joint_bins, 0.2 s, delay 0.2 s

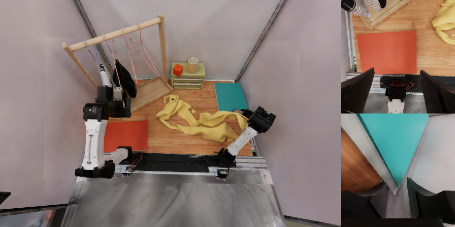R joints -42 124 46 49 -36 -94, 401 -580 12, 92 -4 -40, 38 -25 89, 35. L joints 0 58 85 -80 0 0, 190 304 300, 60 1 -80, 0 -100 0, 87. Camera -195 11 954, 51 2 -86, 3 -100 -1

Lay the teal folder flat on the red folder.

127 133 126 140 126 128 106 128 128 128 128 128 128 255
